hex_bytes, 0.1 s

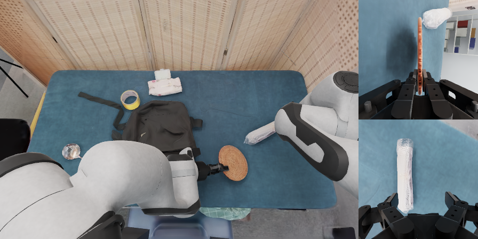R 422 689 275, 13 99 6, 46 -1 -89, 79. L 173 813 140, 87 47 15, 47 -88 8, 7. Camera 888, -1 91 41, 100 1 0

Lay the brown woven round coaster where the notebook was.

8008008008008008001207FA7E9845852806803A24
